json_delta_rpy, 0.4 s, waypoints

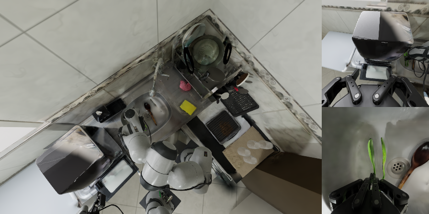R 503 -137 73, -12 9 -99, -7 -99 -9, 4. L 352 269 543, 51 3 -86, 1 -100 -3, 90. Camera 325 -225 1315, 11 -12 -99, -75 -66 0

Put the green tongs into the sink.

{"right": {"position": {"x": -1.5, "y": -2.7, "z": -24.0}, "rotation": {"roll": 0.9, "pitch": -0.2, "yaw": -0.1}, "grip": 0.00}}
